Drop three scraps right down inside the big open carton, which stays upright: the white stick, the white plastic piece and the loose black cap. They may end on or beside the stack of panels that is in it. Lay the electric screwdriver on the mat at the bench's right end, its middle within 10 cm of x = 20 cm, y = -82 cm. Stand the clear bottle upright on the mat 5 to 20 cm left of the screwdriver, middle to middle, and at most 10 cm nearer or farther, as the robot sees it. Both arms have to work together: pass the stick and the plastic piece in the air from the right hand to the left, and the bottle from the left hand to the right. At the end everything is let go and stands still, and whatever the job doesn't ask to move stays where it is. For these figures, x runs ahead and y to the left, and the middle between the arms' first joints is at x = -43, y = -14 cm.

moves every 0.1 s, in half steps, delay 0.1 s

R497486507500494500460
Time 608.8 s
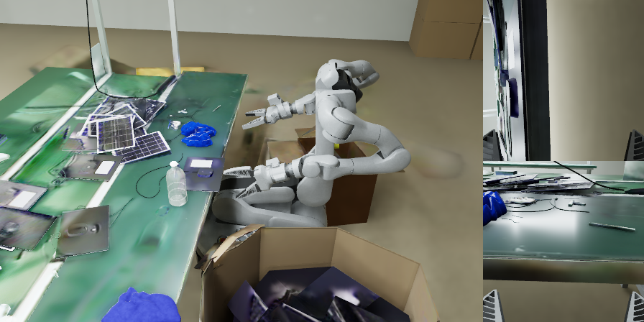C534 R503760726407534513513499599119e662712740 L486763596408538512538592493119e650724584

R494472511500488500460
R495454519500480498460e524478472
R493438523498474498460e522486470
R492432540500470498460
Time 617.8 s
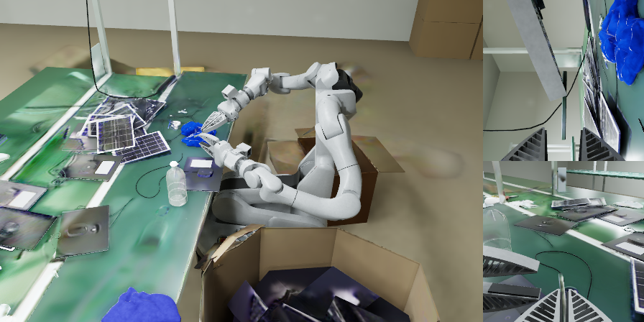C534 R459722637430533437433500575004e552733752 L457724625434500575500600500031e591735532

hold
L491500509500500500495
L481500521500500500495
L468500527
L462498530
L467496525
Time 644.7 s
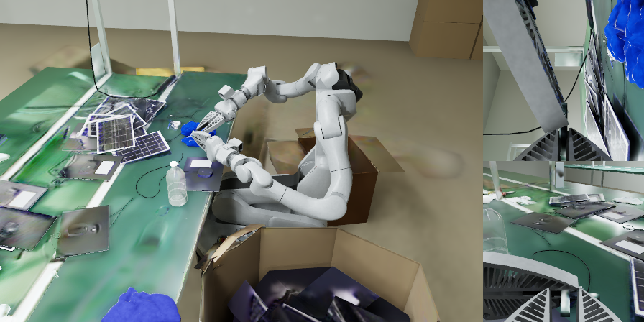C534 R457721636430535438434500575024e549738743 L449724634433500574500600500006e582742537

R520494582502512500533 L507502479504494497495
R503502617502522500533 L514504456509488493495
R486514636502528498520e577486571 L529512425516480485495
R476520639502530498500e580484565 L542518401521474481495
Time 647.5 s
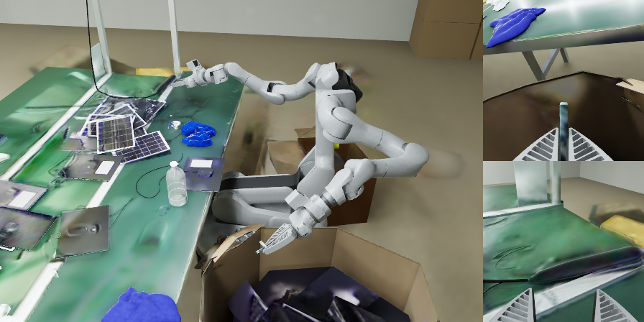C534 R411737791429540557563500578057e544737738 L517751493424557469484529594006e654701564

L498502502e498512500
R501498504 L496502503
R501498504 L497502505
L499502504
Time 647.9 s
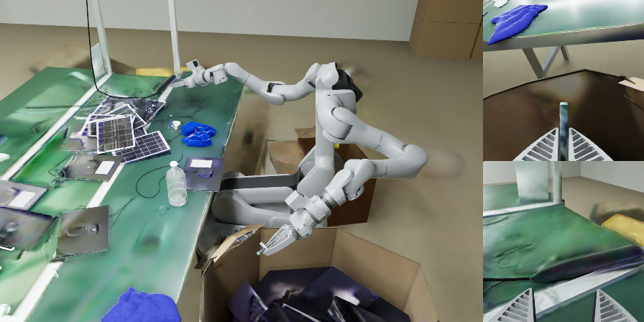C534 R411737791429540557562500578057e544737738 L517752493424558469483528595006e654702563

hold
hold
R500502512511494492473 L498500502500500500540
R500502524520486487473 L498500502500500500540
R503498548535476477487 L500500500500500500540
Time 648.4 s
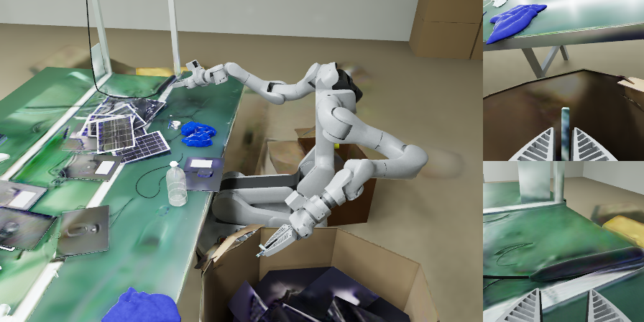C534 R411738791428540556560495580035e545736740 L517752493424558470483528595027e654702563

R508494566548470471500e534460578 L500500498500500500523
R512492583556466465500e543444589 L500500498500500500514
R510494579555464463500 L500500500500500500506e498512502
R511486589557464463500 Le499514504
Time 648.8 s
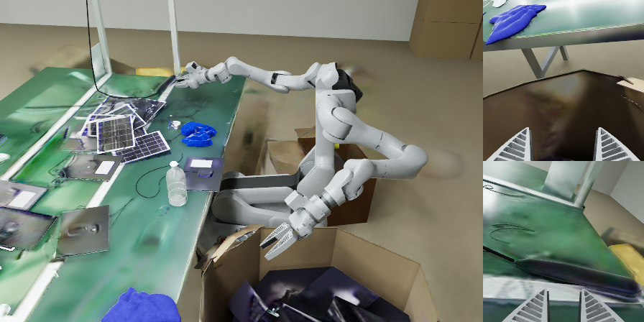C534 R411740801423539551534457584028e552729754 L517752493424558470483528595060e654702563

R512476593558464467500
R510470594558464467500
R507472588556464467500
R502474581552464470500
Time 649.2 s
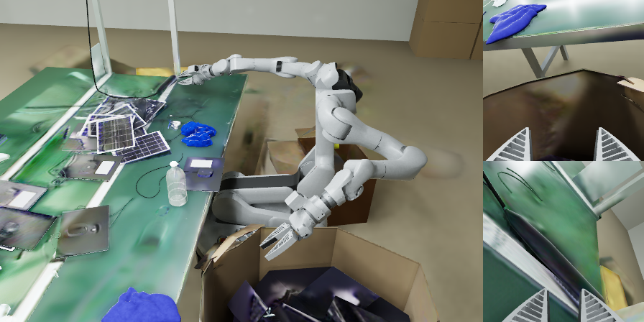C534 R412742816421541545496422563029e561716767 L517752493424558470483528595060e653703563

R499478575550466470500
R481500560539472476500
R460514544528478484500
R449528524520484487500
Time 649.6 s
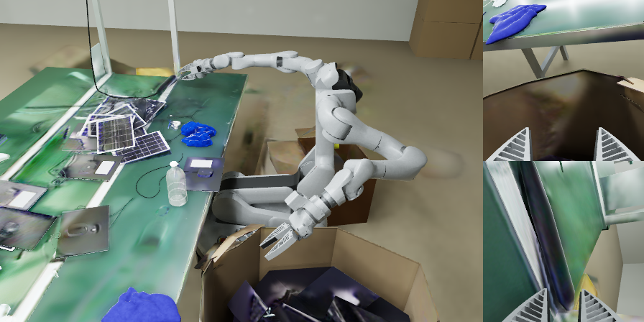C534 R411742830420543542468410531029e561710769 L517752493424558470483528595060e653704563

R447528514515488490500
R460520504507492495500
R473512496
R485508496502498500500
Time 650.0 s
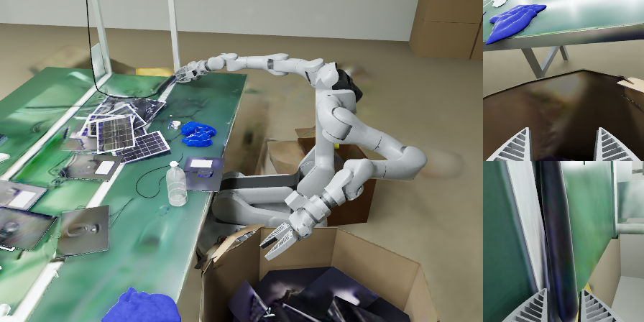C534 R403748834420545540461411521029e549712763 L517752493424558470483528595060e653704563

R490508498
R492508499
R493508497
R495504497
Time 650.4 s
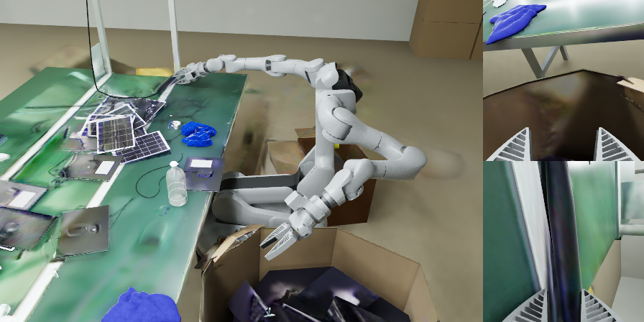C534 R402750834420545540460410521029e547712761 L517752493424558470483528595060e653704563

R497500496
hold
hold
hold
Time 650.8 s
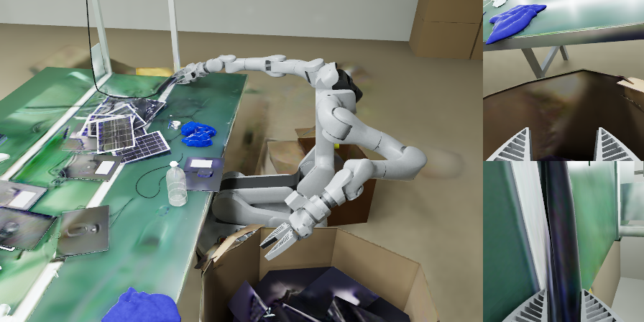C534 R401750834420544540461410520029e547712761 L517752493424558470483528595060e653704563

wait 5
R498496500
R498490500
R496490503
R492494503
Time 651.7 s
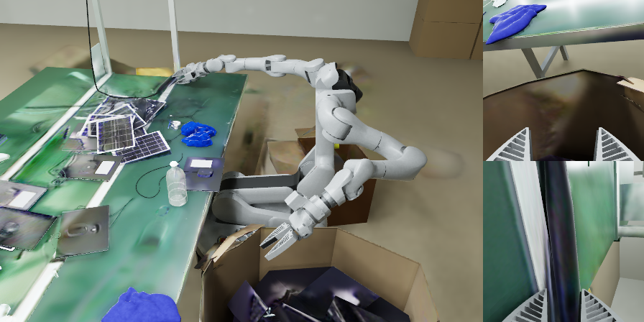C534 R401749834420544540461410520029e546712760 L517752493424558470483528595060e653704563

R490498503
R488498502
R488498502
R488498502
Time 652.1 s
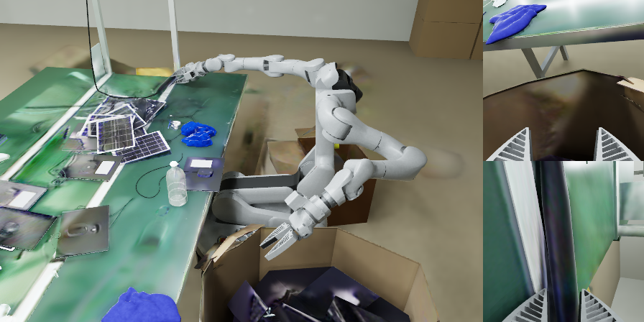C534 R400749835420544540460410520029e543711758 L517752493424558470483528595060e653704563

R492498499
R495498497
R498500498500498500492
R498502502500500500492
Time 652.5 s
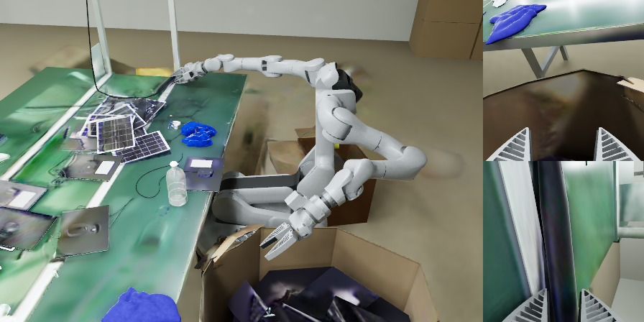C534 R399750835420544539460410520027e541711756 L517752493424558470483528595060e653704563

R498500500500500500491
R498498498
R500498500502500500490
R500498502502500500492
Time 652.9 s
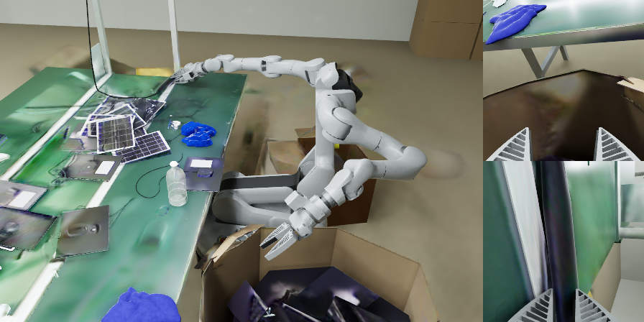C534 R399750835419544539460410520015e540711756 L517752493424558470483528595060e653704563

hold
hold
R497498496
hold
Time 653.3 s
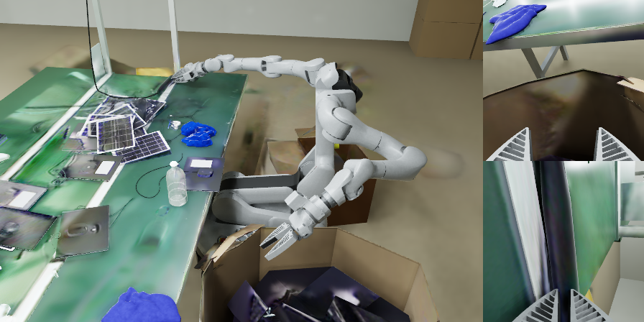C534 R399750835420544540460410519008e541711756 L517752493424558470483528595060e653704563

hold
hold
hold
hold
R502500500500500500522
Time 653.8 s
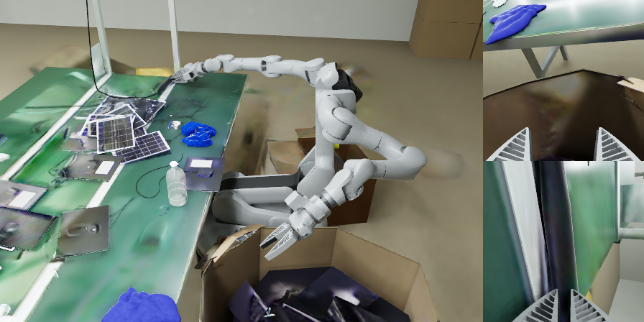C534 R399750835419544539460410519008e541711756 L517752493424558470483528595060e653704563

R502500500500500500522
R504504501498500500513
R502508500
R502508500
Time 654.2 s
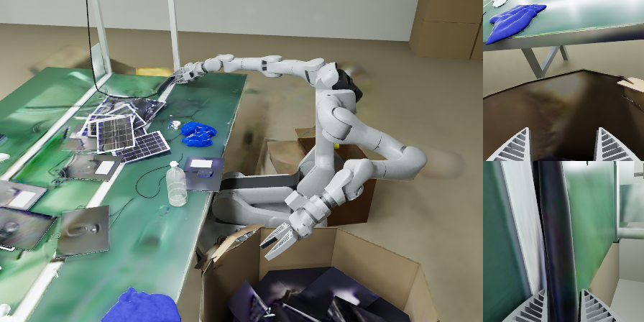C534 R399750835420544540460410519028e541711756 L517752493424558470483528595060e653704563

R499506496
R497504494
R497504494
R497504494
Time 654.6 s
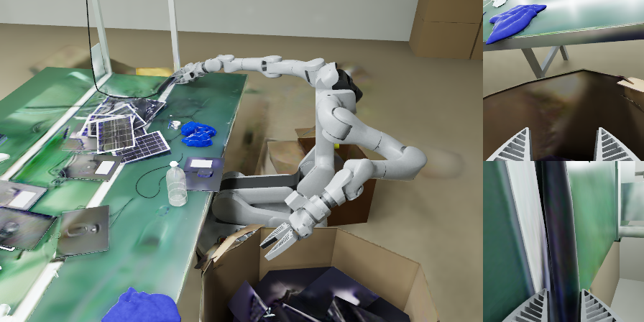C534 R399750836420544540460410519028e541711756 L517752493424558470483528595060e653704563

R499502494
R499502494
R499504496
hold
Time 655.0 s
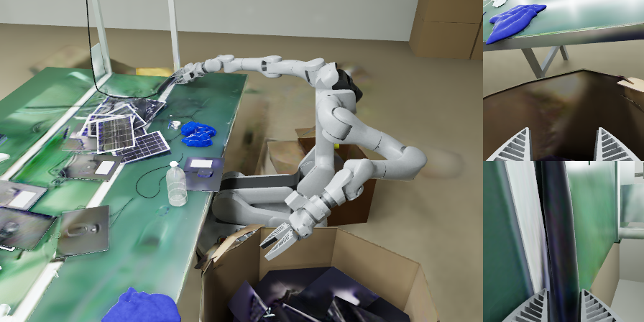C534 R399750835419544539460410519028e541711756 L517752493424558470483528595060e653704563

hold
hold
hold
R502504498
R500506498
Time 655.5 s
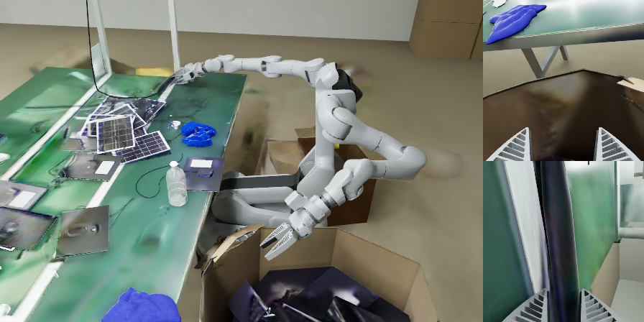C534 R399750835419544539460410519028e541711756 L517752493424558470483528595060e653704563

R500506498
R502506498
R502506498
R502506498
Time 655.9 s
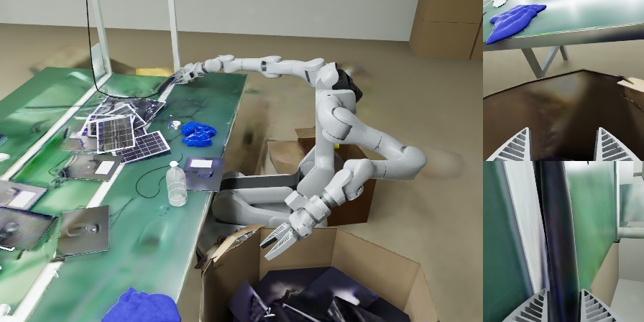C534 R399750835419544539461410519028e541711756 L517752493424558470483528595060e653704563

R502506498
R502506498
R502506498
R502506498
R502506498
R502506498
R502506498
R502506498
R502506498
R502500498
R502494498
R500496500
R500496500
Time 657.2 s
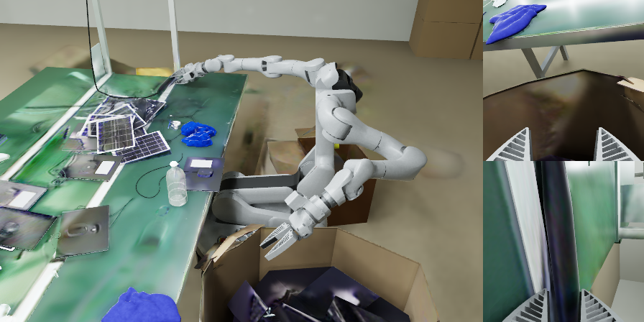C534 R399750835419544539460410520028e541711756 L517752493424558470483528595060e653704563

R495496497
R491496493
R489496494
R486496490
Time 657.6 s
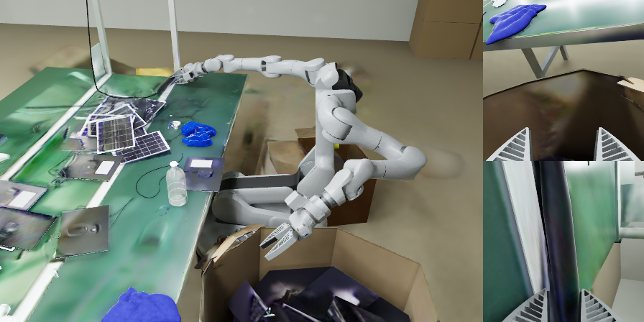C534 R398750835420545539460410520028e540711755 L517752493424558470483528595060e653704563

R486496490
R486496488
R489496492
R493496493
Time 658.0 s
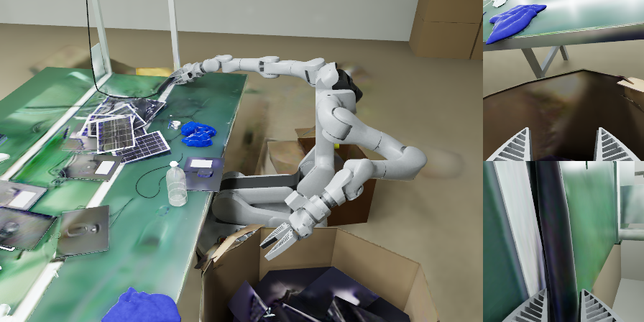C534 R397750834420545539460411521028e537711753 L517752493424558470483528595060e653704563

R495496495e505502503
hold
R501496504
R500498502
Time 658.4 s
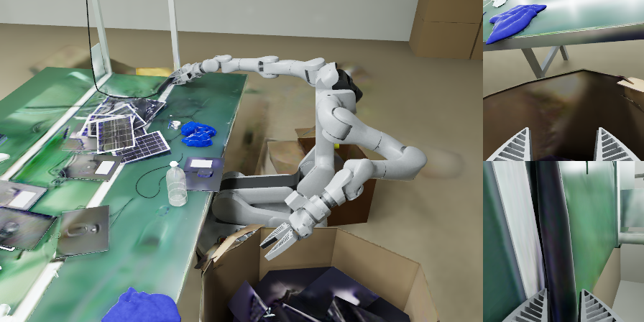C534 R396750833419545539460410520028e537710753 L517752493424558470483528595060e653704563

R500498500
hold
hold
hold
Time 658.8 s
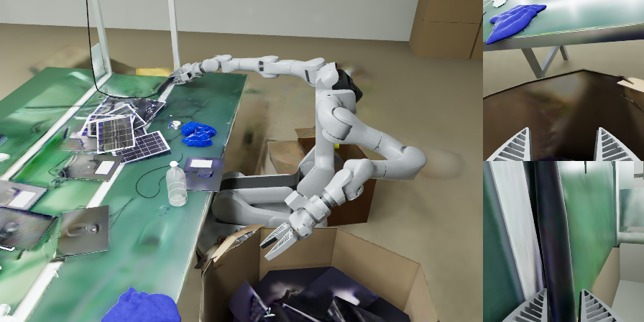C534 R396750833419544539460410520029e537710753 L517752493424558470483528595060e653704563

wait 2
R500504500
R500504500502500500492
R498504498500500500492
R498504500500500500491
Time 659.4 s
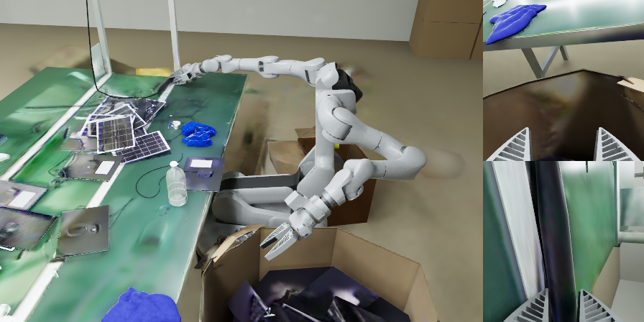C534 R396751833420544539460410520023e537710753 L517752493424558470483528595060e653704563

R498502498
R497500496500500500489
R497500496500500500490
R497500496500500500493
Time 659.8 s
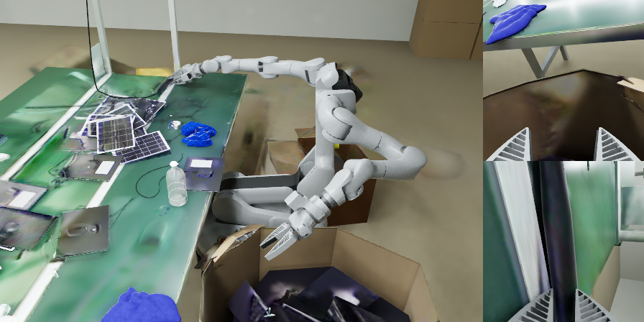C534 R396751833420544540460410520012e536711752 L517752493424558470483528595060e653704563

hold
hold
hold
hold
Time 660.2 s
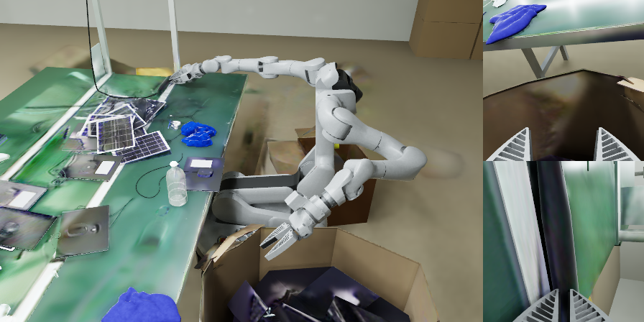C534 R396751833420544540460410520007e538711753 L517752493424558470483528595060e653704563

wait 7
R515486494
R528472488
R543464490493504505500
R545466489487510508500
R529480479472520516500
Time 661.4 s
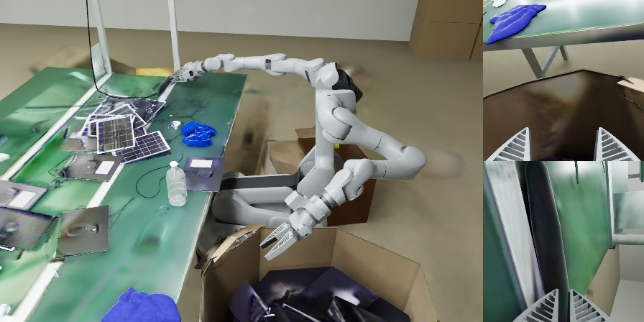C534 R400745828419544539463410523007e548711762 L517752493424558470483528595060e653704563

R514490472457526523500
R507498465452530527500
R504496461450532528500
R504504457448530528500
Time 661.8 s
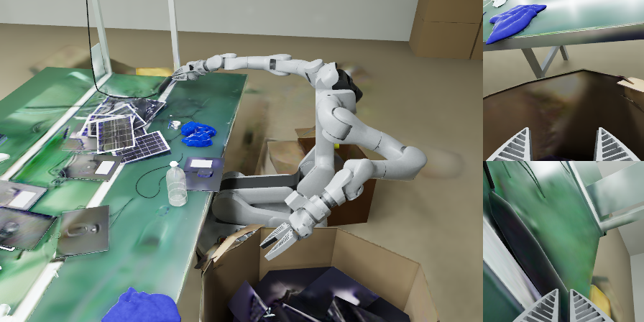C534 R402741822418541541486418555007e552713764 L517752493424558470483528595060e653704563

R499504456448530528500
R495512452447530526500
R490516445447530526500e468550450
R483522440448530528500e462556437
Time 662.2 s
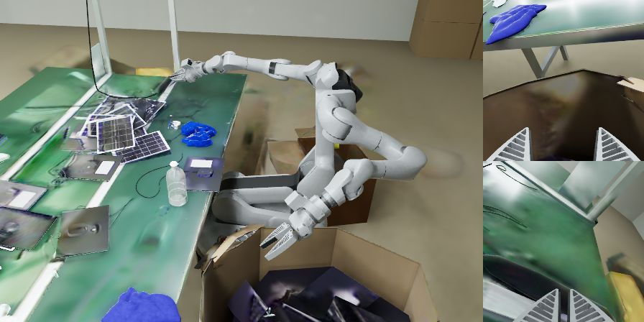C534 R401738814419539543517445582007e549719759 L517752493424558470483528595060e653704563

R477540429445530526500
R476536431447528526500
R474528435451526525500
R480522448464518519500
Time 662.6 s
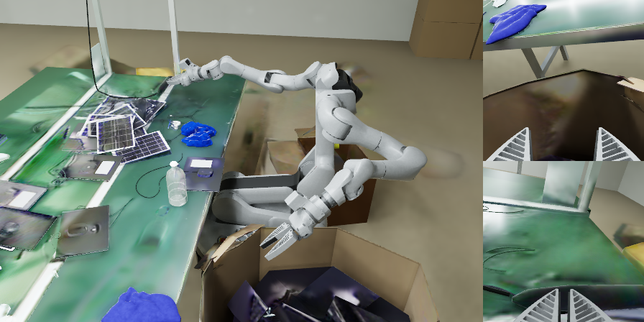C534 R397741802421539547546488588007e541728746 L517752493424558470483528595060e653704563

R484516462473512512500
R494508485487506506500
R497502494494502503500
hold
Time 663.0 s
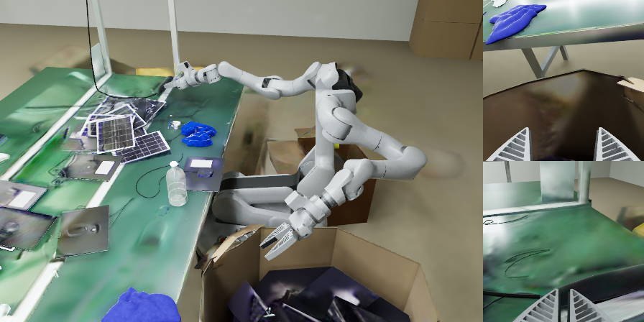C534 R395743797421540546550500587007e539731739 L517752493424558470483528595060e653704563

R501498504
R501498504
R501498504
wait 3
R491504505502498498500
R479508509506494497500
R475502510506492497500
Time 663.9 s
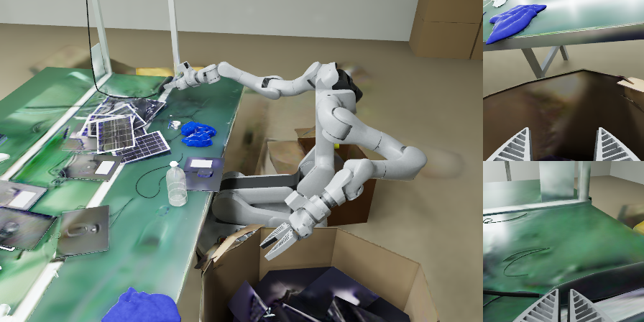C534 R394745797420541545549500587007e538730739 L517752493424558470483528595060e653704563

R475500512506492497500
R473500512506492497500
R473500512506492497500
R477498511506492499500
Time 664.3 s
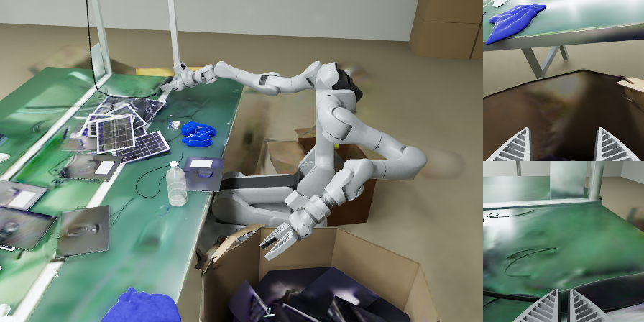C534 R389747799419541541544496590007e535726740 L517752493424558470483528595060e653704563

R479496509506494499500
R487496508
R486496504502496500500
R484500502504494497500
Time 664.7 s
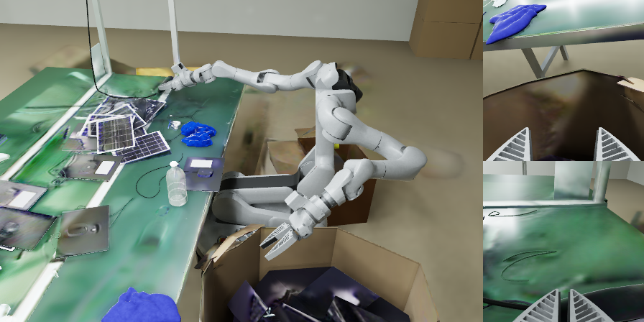C534 R385747801418541540541494591007e533722740 L517752493424558470483528595060e653704563

R484500504504496497500
R484496502
R486498500502496500500
R490498499
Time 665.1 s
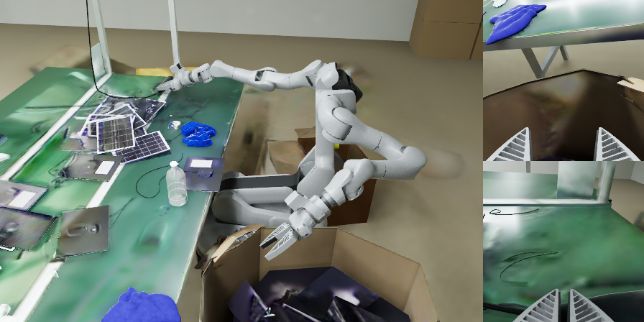C534 R383748802418542538539493592007e531719739 L517752493424558470483528595060e653704563

R492500501
R490502501
R490502499
R490502499
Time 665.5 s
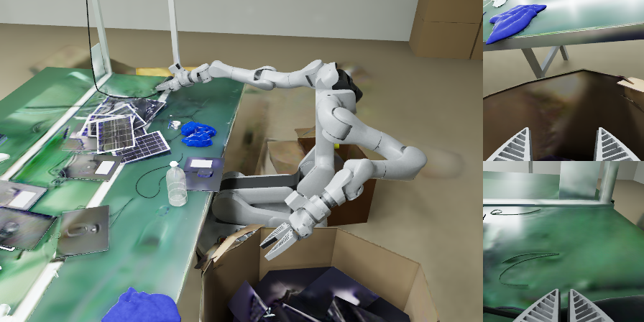C534 R381749802417542538538493592007e529717738 L517752493424558470483528595060e653704563

R490504499
R492504499
R494506499
R494508501
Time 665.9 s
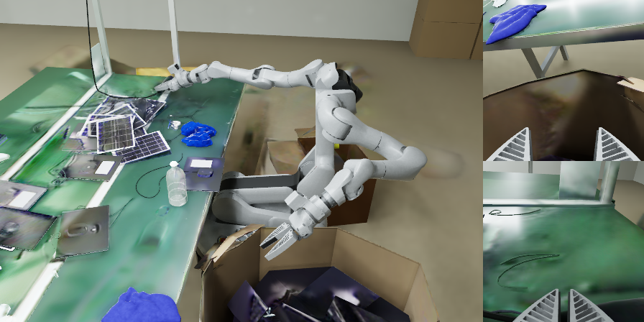C534 R380749803417541538538493592007e527715736 L517752493424558470483528595060e653704563

R496510499
R500510498
R500510498
R500512498
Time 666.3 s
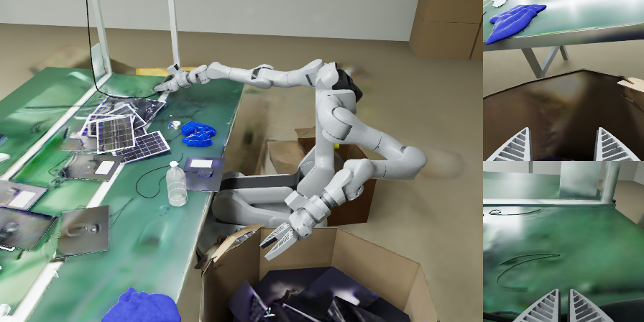C534 R379750803417541538538493592007e526714735 L517752493424558470483528595060e653704563

R502512498
R504510497
R504510497
R504510499
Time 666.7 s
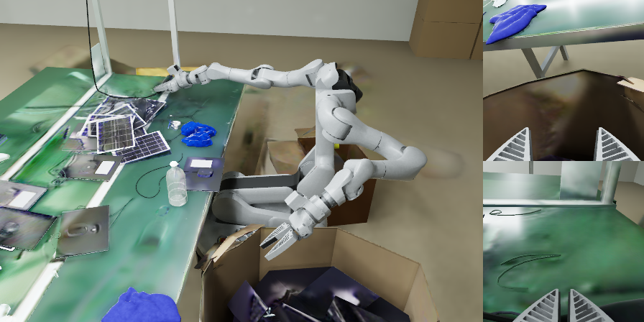C534 R379750803417541538538493592007e526714734 L517752493424558470483528595060e653704563

R502510500
R502510500
R504508499
R504508499
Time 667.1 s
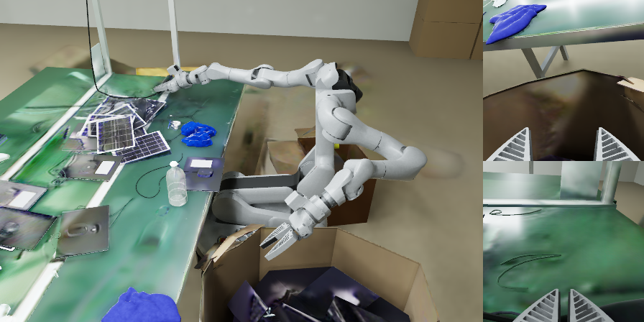C534 R379750803417541538538493592008e526714734 L517752493424558470483528595060e653704563

R504510499
R502508500
R502508500
R502508500
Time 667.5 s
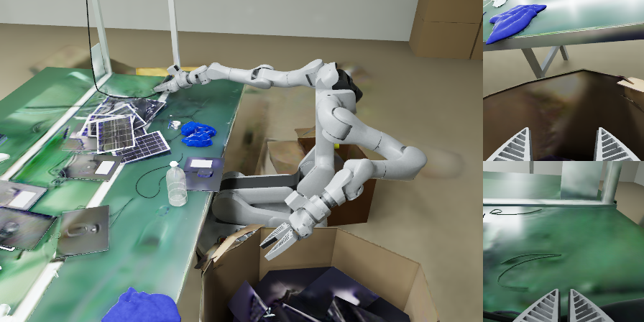C534 R379751803417541538538492592008e526714734 L517752493424558470483528595060e653704563

R504508499
R504508499
R502508500
R502508500
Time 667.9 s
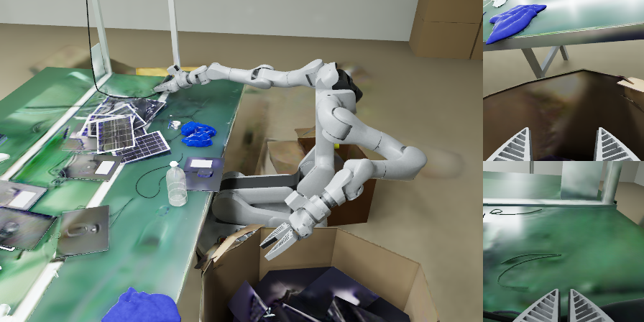C534 R379751803417541538538492592008e526714734 L517752493424558470483528595060e653704563

R504508499
R504508499
R504508499
R502508500
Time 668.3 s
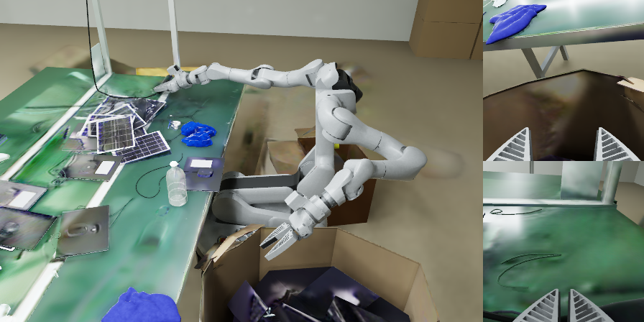C534 R379751803417541538538492592008e526714734 L517752493424558470483528595060e653704563

R502508500
R508506501
R512506500
R514508502
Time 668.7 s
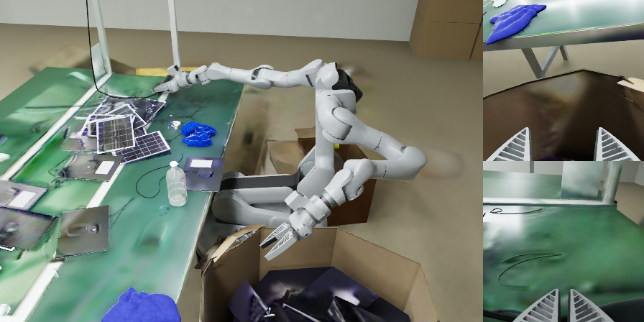C534 R379751803417541538537492592008e527715735 L517752493424558470483528595060e653704563

R515506504
R515506506
R517506506
R517506508
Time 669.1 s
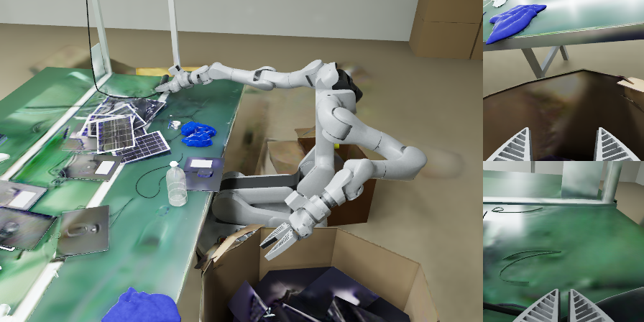C534 R381750802417541537537492593008e530718738 L517752493424558470483528595060e653704563

R517508508
R517510508
R519510507
R515512508
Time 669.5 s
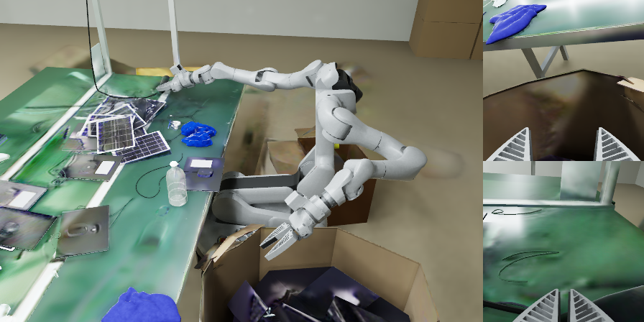C534 R383749802416540537537492593008e532720739 L517752493424558470483528595060e653704563

R511514506
R509516507
R509516507
R509516507
R509516507
R509516507
R509516507
R509516507
R509516507
R509516507
R509516507
R509516507
R509516507
R509516507
R509516507
R507502505
R505488503
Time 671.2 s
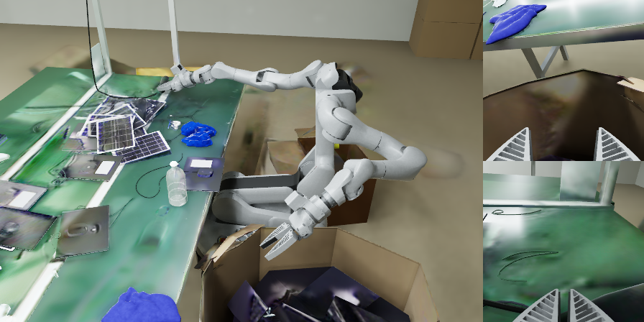C534 R383749802416540537537492593008e532721740 L517752493424558470483528595060e653704563

R508482501502506498540
R510478499502512502540
R519486491503522506536
R524496482503530508517
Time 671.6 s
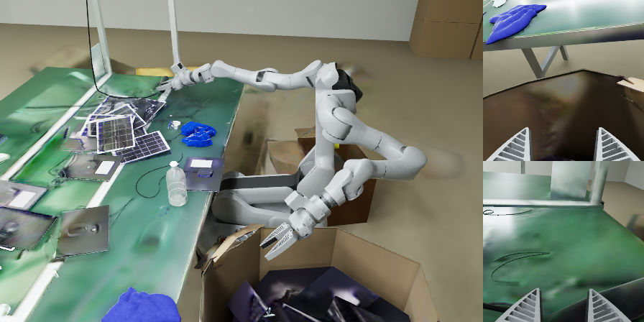C534 R386747804420540544544490589047e532722739 L517752493424558470483528595060e653704563

R526508474503532508509
R524506474501532510500
R517500477501524508500
R510496484501516506500
